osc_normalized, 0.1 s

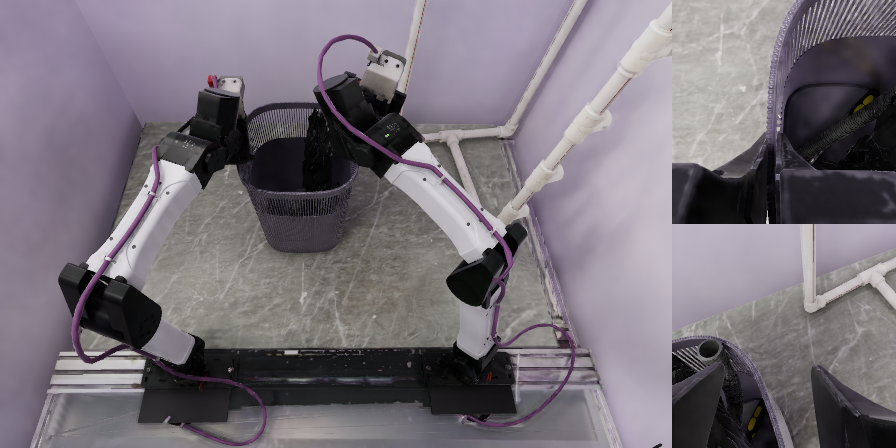R 420 -69 371, 91 -29 -28, -34 -93 -15, 64. L 398 192 283, 80 -4 -60, 0 -100 6, 5. Camera -183 19 943, 51 -3 -86, -1 -100 3

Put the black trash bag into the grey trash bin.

[0.035, -0.052, -0.028, 0.022, 0.010, -0.008, -0.44, 0.004, 0.006, 0.053, -0.003, -0.011, -0.001, 1.00]
